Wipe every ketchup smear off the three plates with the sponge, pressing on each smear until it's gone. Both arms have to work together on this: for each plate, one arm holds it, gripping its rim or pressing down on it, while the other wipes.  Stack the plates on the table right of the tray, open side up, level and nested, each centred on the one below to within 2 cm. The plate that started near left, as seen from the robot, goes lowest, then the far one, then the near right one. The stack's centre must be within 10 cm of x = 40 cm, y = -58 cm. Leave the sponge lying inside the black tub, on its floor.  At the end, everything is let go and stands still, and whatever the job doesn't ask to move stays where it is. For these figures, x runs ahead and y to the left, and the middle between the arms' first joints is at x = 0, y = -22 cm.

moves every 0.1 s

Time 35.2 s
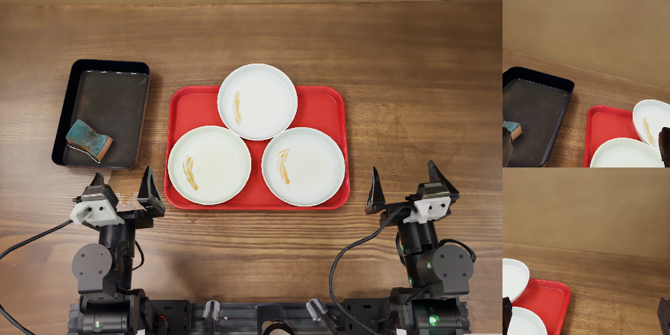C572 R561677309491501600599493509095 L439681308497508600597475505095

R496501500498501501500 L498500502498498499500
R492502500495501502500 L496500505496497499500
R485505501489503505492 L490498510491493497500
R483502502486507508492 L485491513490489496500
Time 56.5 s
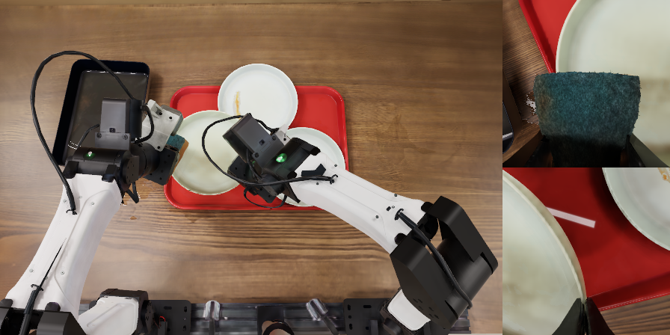C572 R491709313471593521576536446003 L454697321519589542592499461043

R545510504498495498498
R544511502497493498498
R542511501497492499498
R545511500497492499498
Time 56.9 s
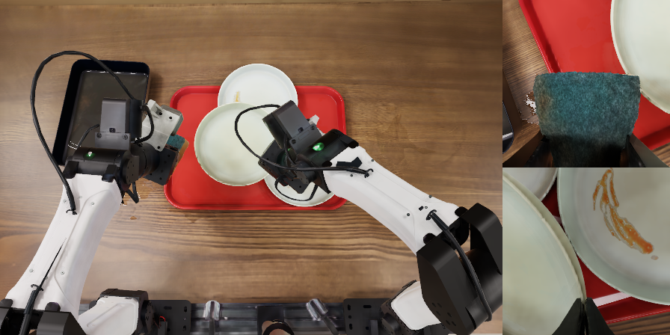C572 R506708318472594522576535446003 L454697321519589542592499461043

R531511496497493499498
R530511496496492500498
R534511497496492500498
R543511499496492500498
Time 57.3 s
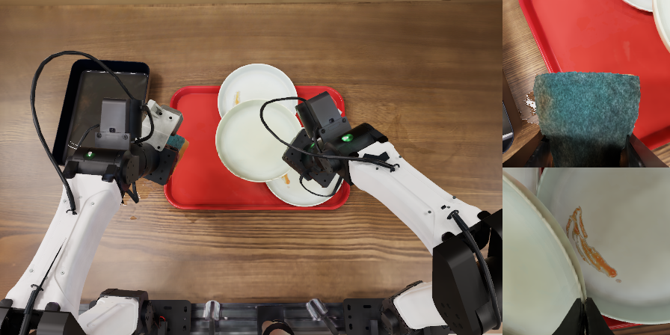C572 R519708321473594521578534447003 L454697321519589542592499461043

R530510496497493500498
R528510496497492501498
R532511496496492501498
R541511498496492501498
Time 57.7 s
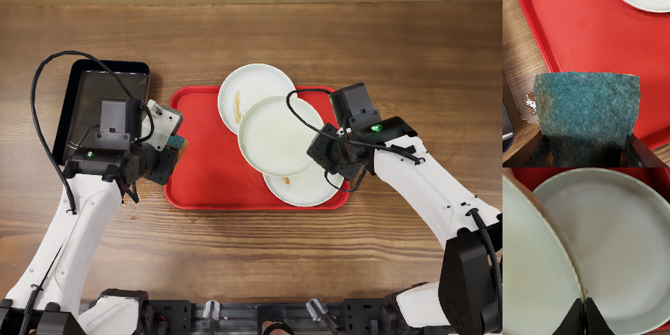C572 R531709323473594520579533449003 L454697321519589542592499461043

R528510496497492501498
R526509496498491502498
R529509497497492503498
R537509500497493503498
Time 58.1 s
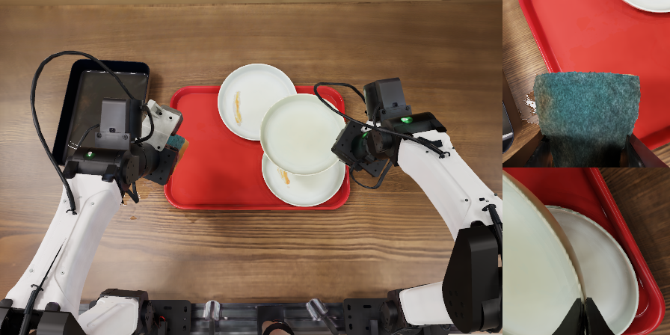C572 R541709324473595519581533450003 L454697321519589542592499461043

R525508500498493503498
R523508503498491503498
R527507506498492503498
R535508509498492503498
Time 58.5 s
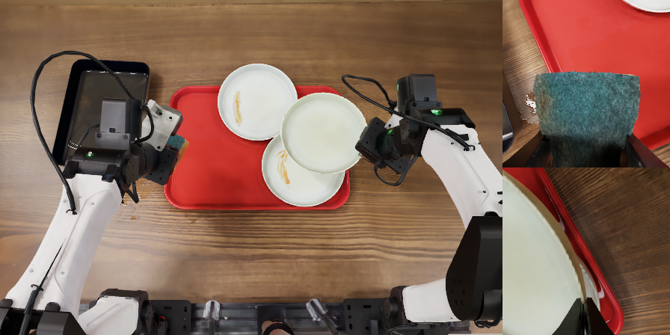C572 R552709326473595517582532452003 L454697321519589542592499461043

R524508506499493503498
R523509506499492504498
R527509506498492505498
R535509509499493505498
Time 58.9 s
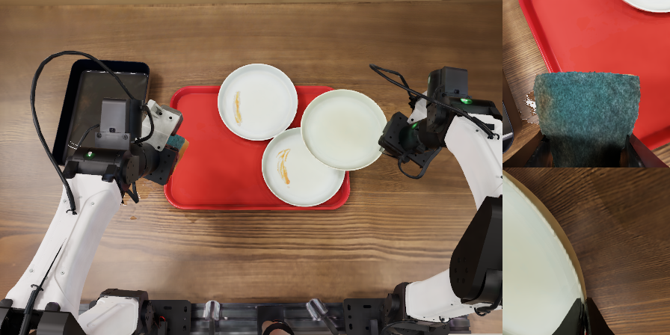C572 R565709329473595516583531454003 L454697321519589542592499461043

R524509506499493504498
R523508506500492504498
R527508507499493505498
R536510509499494505498
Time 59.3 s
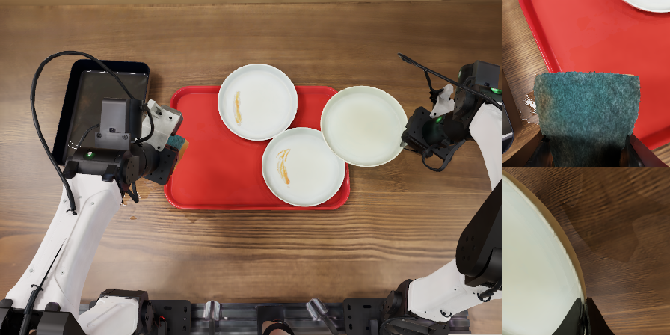C572 R576708331473595515584531456003 L454697321519589542592499461043

R525510507499494504498
R523510507500493505498
R527510507499493505498
R536511509499494505498
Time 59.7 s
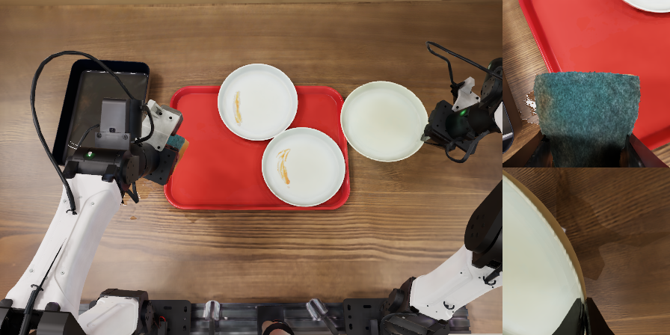C572 R587708334473595514586531459003 L454697321519589542592499461043

R525512506500495505498
R524514506500494505498
R527516507500494505498
R529518508500495505498
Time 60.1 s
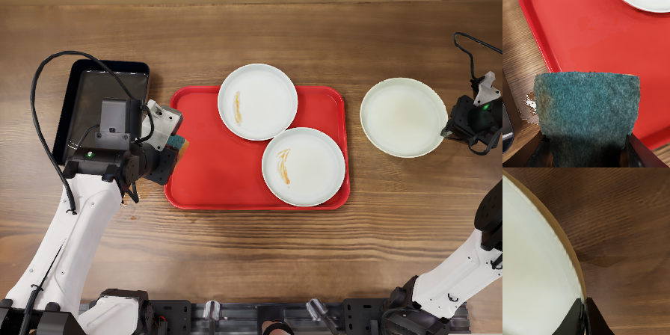C572 R597709337473595514587531461003 L454697321519589542592499461043

R530525506499496505498
R526528505499496505498
R520527504499497505498
R514528501499497505498
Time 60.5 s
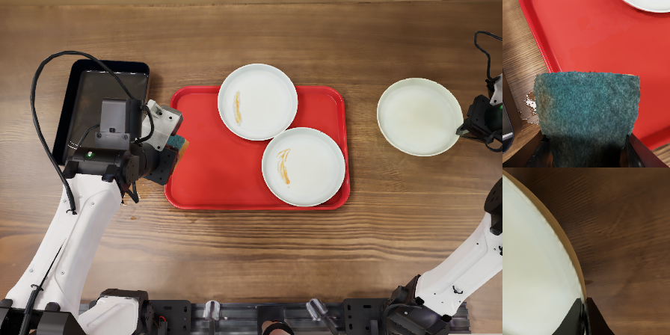C572 R607713339472595514587531462003 L454697321519589542592499461043

R510527500499497505498
R509528500499498505498
R506525499499498505498
R503524499499499505498
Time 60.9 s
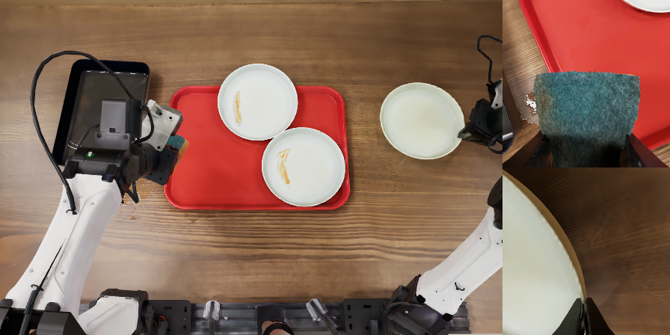C572 R609717339471595512587531462003 L454697321519589542592499461043

R502522500500499504498
R501523500500499504498
R500525498499499505498
R499525496498499505498
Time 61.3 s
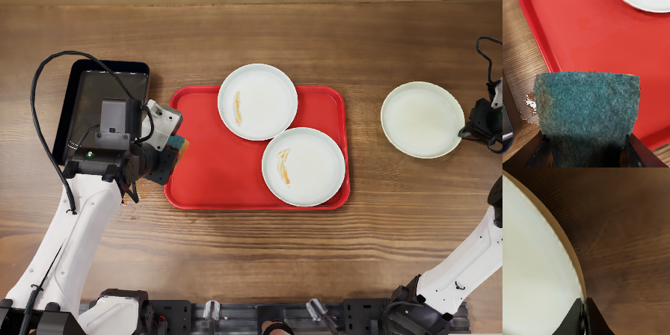C572 R610719341472595514588531463003 L454697321519589542592499461043

R498526495498499506498
R498525495499499505498
R497524494498499505498
R496523492497499506498
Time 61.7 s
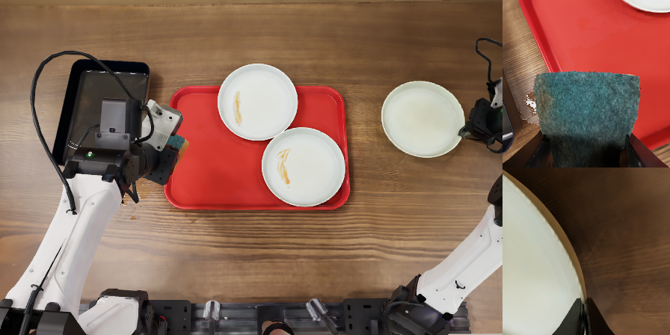C572 R611720342473595515588531464003 L454697321519589542592499461042

R495523490497499507498
R495522490497499506498
R495522491497499506498
R494522491497499506498
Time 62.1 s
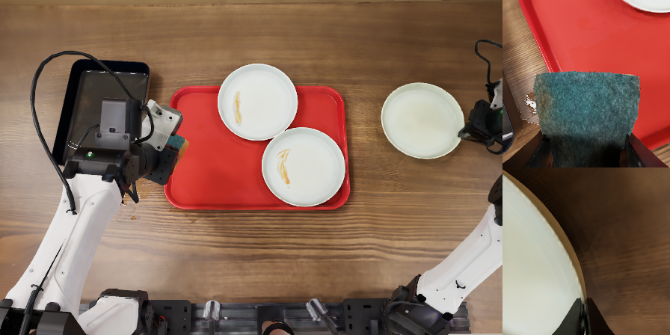C572 R611721341473595514588531464003 L454697321519589542592499461042

R494519492497500506498
R495511495499500505498
R497503499
R498500500
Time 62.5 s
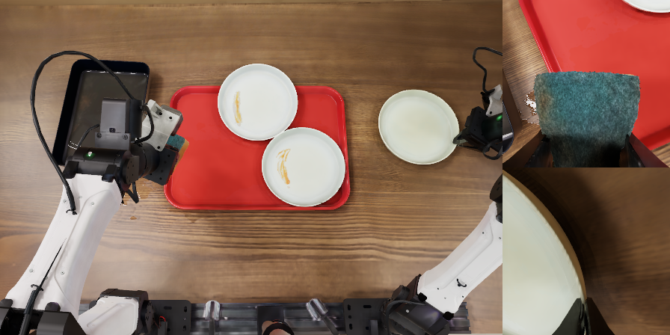C572 R610726339468594512586534463003 L454697321519589542592499461042

R498500500
hold
hold
hold
hold
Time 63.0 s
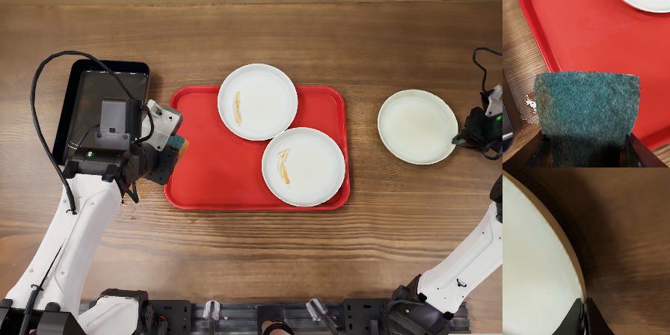C572 R609726339467594512586535463003 L454697321519589542592499461042

R500500500500500499514
R500500500500500499512
R501500500499500499508
hold
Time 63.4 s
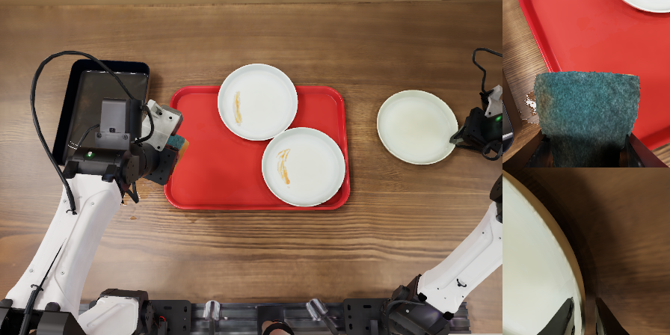C572 R609726339467594513586535463014 L454697321519589542592499461042

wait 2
R503494500
R505490500
R510476499500500499510
R514463500502500498510
R507458503504499497508
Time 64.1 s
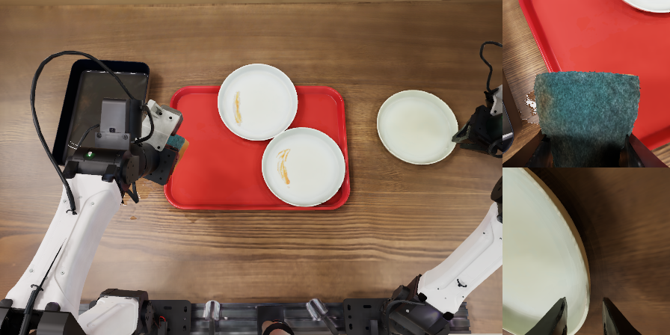C572 R610721337465593509585536462024 L454697321519589542592499461042

R496456505505499496500
R480460509506498496500
R469463514507497495500
R458471512506498497500
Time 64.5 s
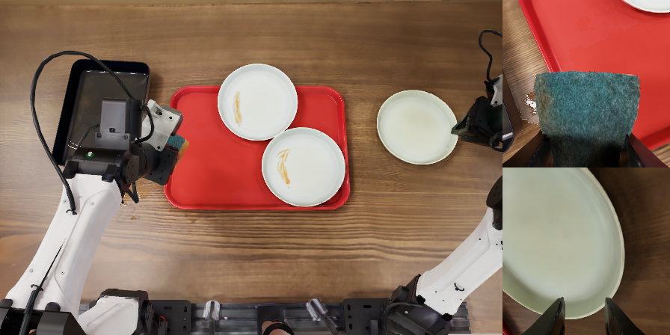C572 R606713339466594511587535465026 L454697321519589542592499461042

R469482506504500499500
R470485504503501500500
R466484506503501500500
R458481508504501500500
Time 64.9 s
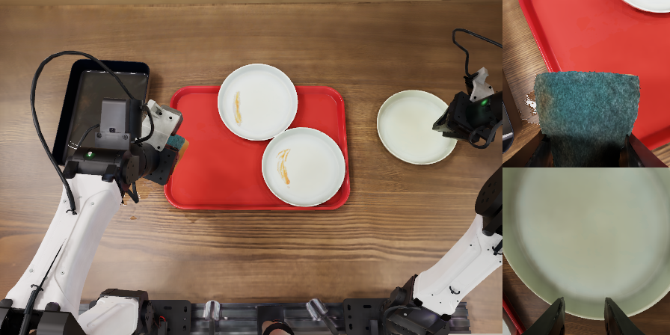C572 R595712340467594511588535467026 L454697321519589542592499461042

R466481508504501499500
R466481506504502500500
R465482506504502500500
R458482506504501500500
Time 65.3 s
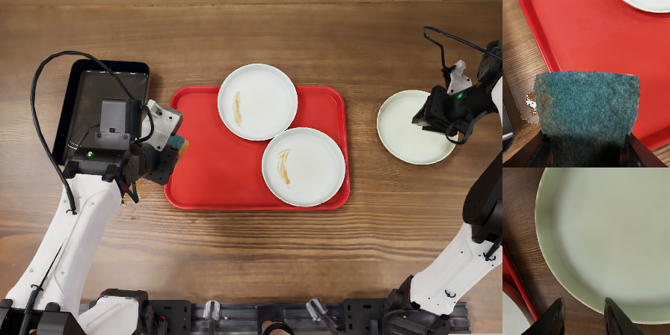C572 R582709343467594513589535470026 L454697321519589542592499461042

R466483506504501500500
R467483505503502500500
R465483506503502500500
R458482506504501500500
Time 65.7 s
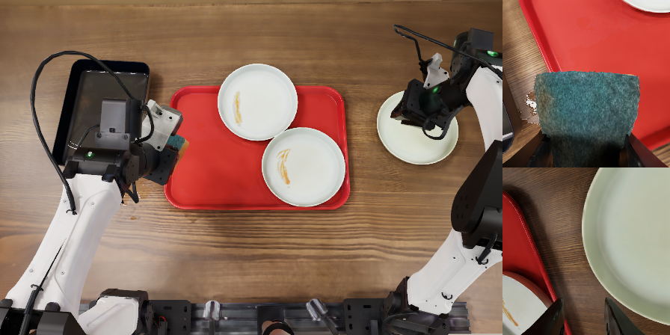C572 R572707345467594514589535472026 L454697321519589542592499461042

R468483504504501500500
R469483504503502500505
R467483505504502500505
R460482507504501500500
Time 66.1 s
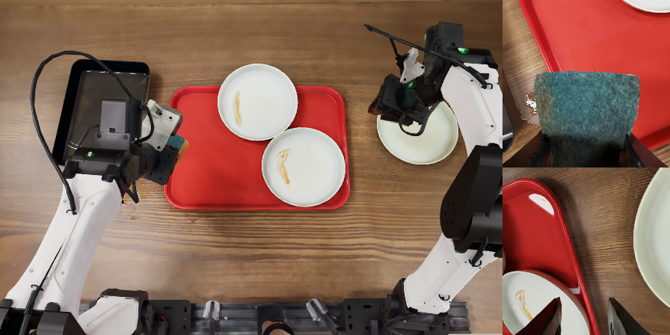C572 R558705347466593514590536475030 L454697321519589542592499461042

R469482505504501499500
R471482506504502499500
R469479510506503498500
R461476513507502499500
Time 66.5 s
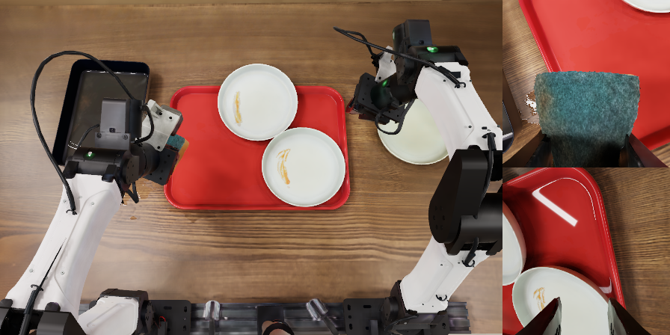C572 R546704347466593513590536476030 L454697321519589542592499461042

R470476512507502499500
R471476514507502499500
R469477514507502499500
R461477516507501499500
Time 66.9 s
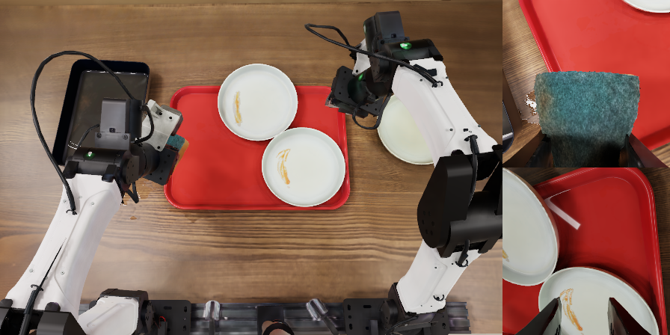C572 R535700350466593516591537479031 L454697321519589542592499461042

R470483512505502499500
R472493512504503499500
R474501512503503499500
R474503511503502499500
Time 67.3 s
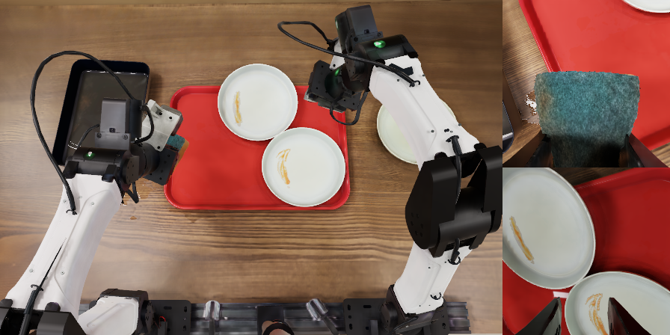C572 R525699352466592519591538481031 L454697321519589542592499461042

R482507509502502499500
R491509509502503499500
R496511508502503499500
R498513504
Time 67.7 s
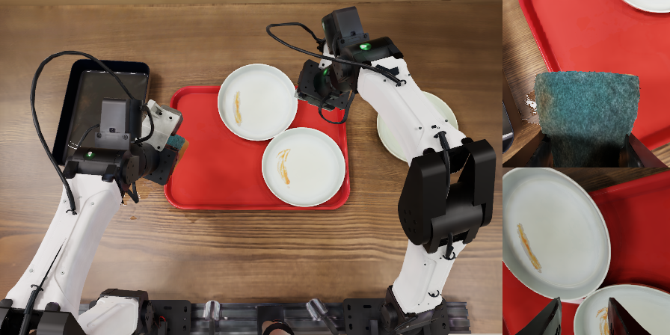C572 R521701354465591521590539481031 L454697321519589542592499461042

R498515499
R499515497
R499514497
R499514498
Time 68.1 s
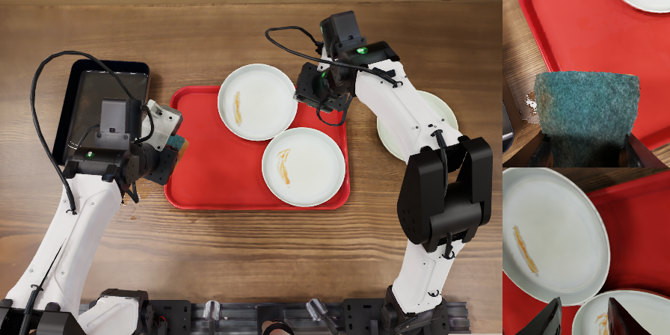C572 R521703355465591522590539481031 L454697321519589542592499461042

R500515498
R500516498
R500513497
R500510497
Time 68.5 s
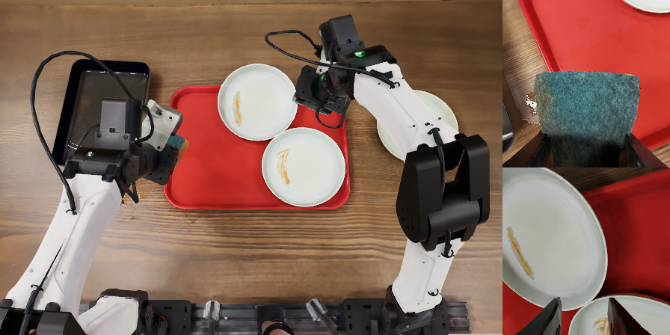C572 R521706355465591522590539481031 L454697321519589542592499461042

R500507498
R500506498
R500506498
R500506498
R500505499
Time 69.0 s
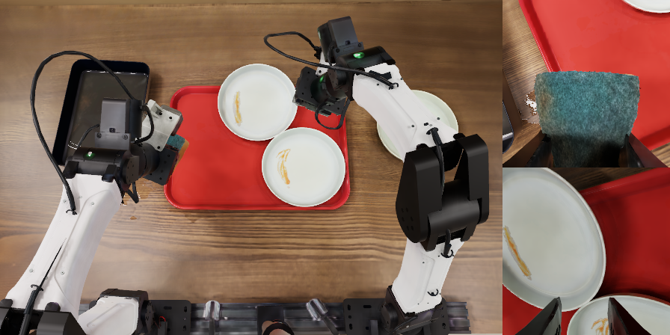C572 R521707354466592521590538480031 L454697321519589542592499461042

R500504499
hold
hold
hold
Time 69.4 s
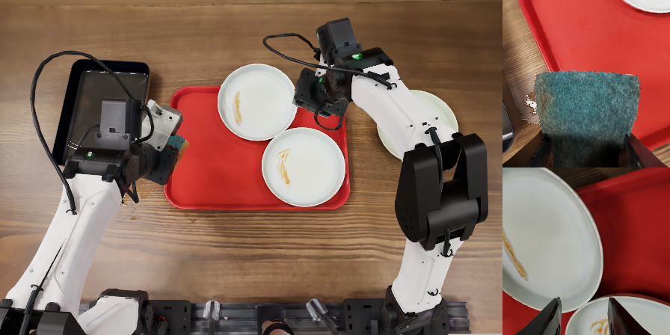C572 R521708354467592521591537480031 L454697321519589542592499461042

hold
R499505500 L506501506501498500490
R499510500 L511503512502495500490
R500518499500500499500 L519507522502491500490
R500523498 L525512527501488499490
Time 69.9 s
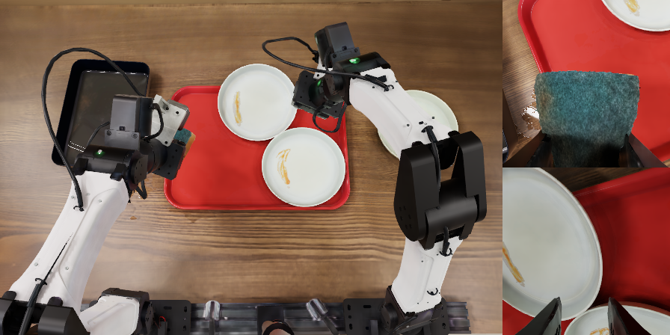C572 R520710355467592522591538480031 L457697324519587545592500462042

R500523498 L525513529501486499490
R500521498 L525508533503484499490
R500518499 L526503538504483499490
R500518499 L527503540505482499490
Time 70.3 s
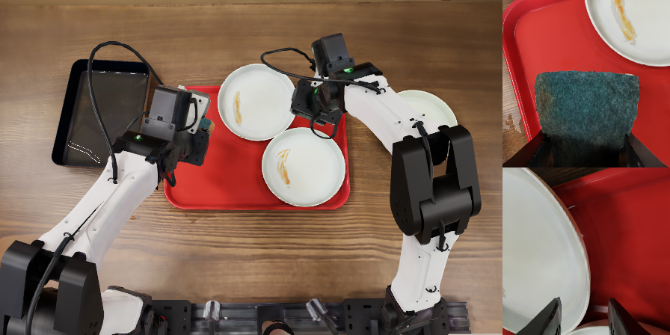C572 R520718354468592522591537480031 L466703332515587547596499471042

R499512499 L518501531504485499490
R499510500 L518502530504485499490
R499507502 L522502535505484499490
R499507503 L529503540506484499490
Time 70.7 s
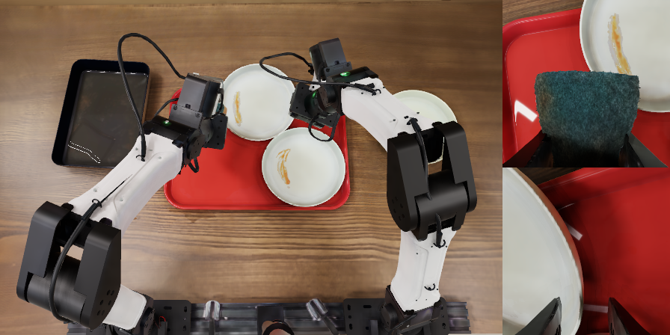C572 R520722354468592522591537480031 L475705342509585552599499485042

R499505502 L521503530505486499490
R499502503 L520504530505486499490
R499500504 L522505533505486499490
R498499506 L525506534506487500490
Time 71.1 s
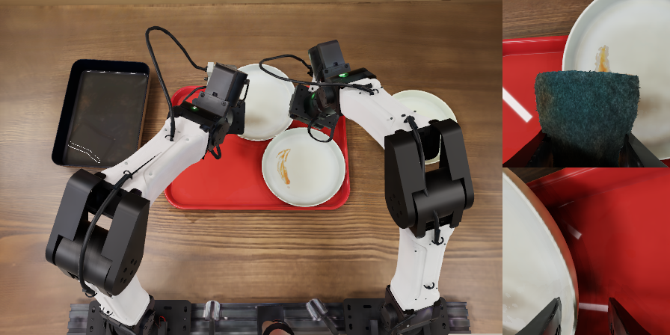C572 R520724354468593521591536479031 L482708351503584554600499496042

R498497507 L519505526505489500490
R498495507 L514506522504491500490
R498492508 L512506521504493500490
R498492508 L513508519504495500490
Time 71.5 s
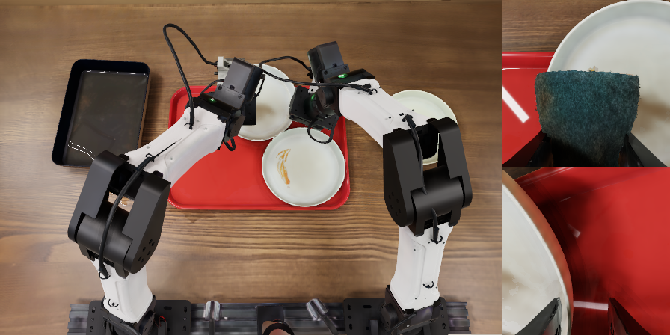C572 R520725354468593520591535479031 L485711356500583556600498502042

R498492508 L513508515503496500490
R497492508 L512506514503497500490
R498492508 L511504513503497500490
R498494505 L510504513503497501490
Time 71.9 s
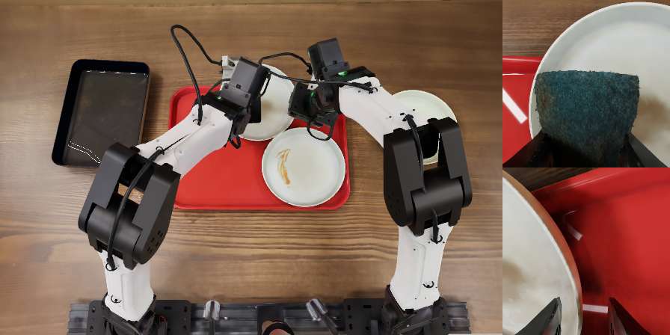C572 R520724356468592522591537480031 L488714358499582557600498504042

R499498502 L510505512502498501490
L510506512502498501490
L509505510502498500490
L508503509502498500490
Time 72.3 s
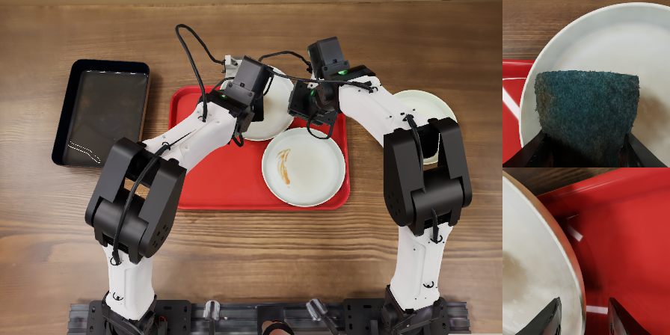C572 R519723356468592522591537480031 L489715360499583556600498504042

L507501508503498500490
L507500508503499500490
L507501507
L506502505
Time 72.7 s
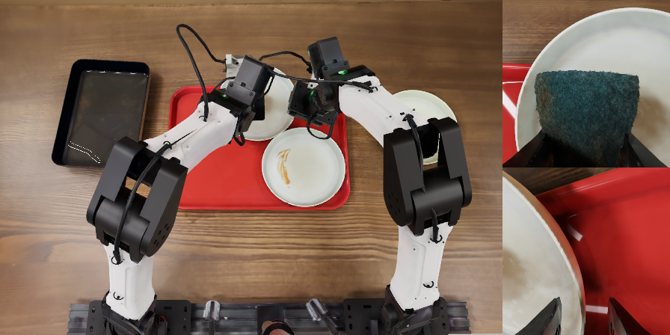C572 R519723356468592522591537480031 L490715361499582557600498505042

L505501504
L502500503
L501499503
L500499502
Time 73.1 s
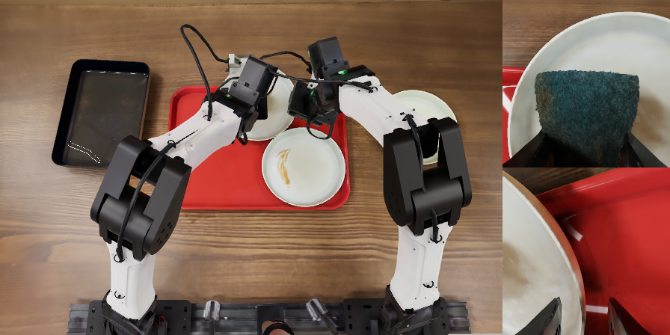C572 R519723356468592522591537480031 L491716361498581558600498505042

hold
hold
hold
R500500500500500500470
R500500500500500500470
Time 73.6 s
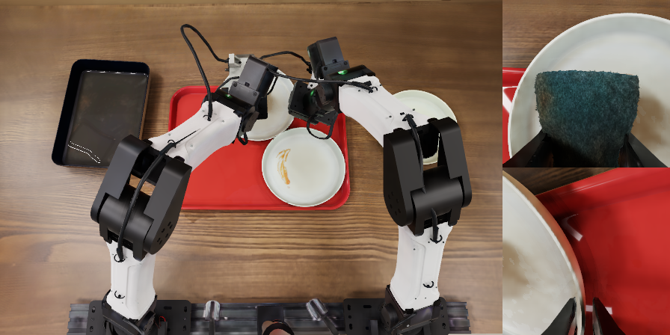C572 R519723356468592522591537480011 L491716362498581558600498506042

R501500500500500500490
hold
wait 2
L500503500
L499506500
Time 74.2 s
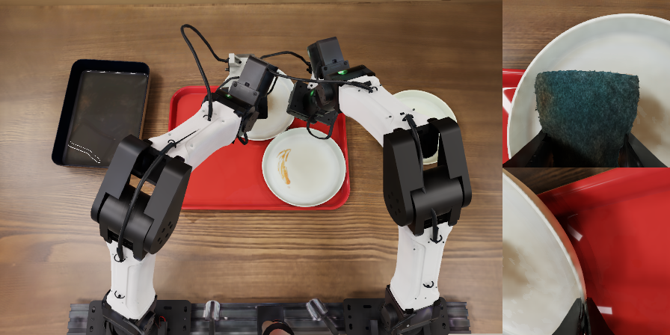C572 R519723356468592522591537480003 L491715362498581559600498506042

L496512499
L494517497
L492519494497500502490
L492523490496500503490
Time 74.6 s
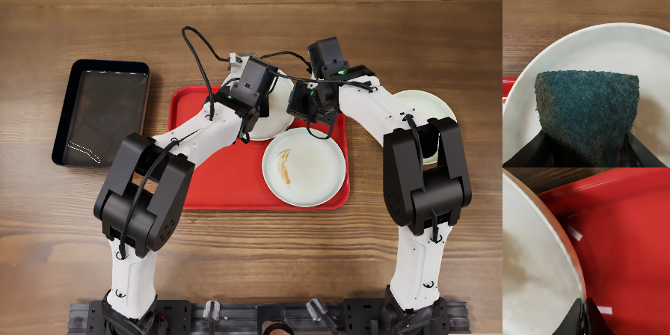C572 R519723356468592522591537480003 L492717364500579561600496506042

L493522491496500502490
L493522492496500502490
L493521492496500502490
L493521492496500502490
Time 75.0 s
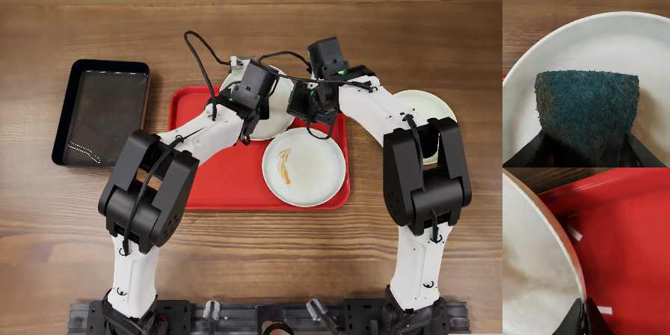C572 R519723356468592522591537480003 L492720364499579561600496506041

L493521491496500502490
L492518491496500502490
L492515491496500502490
L492514490496500502490
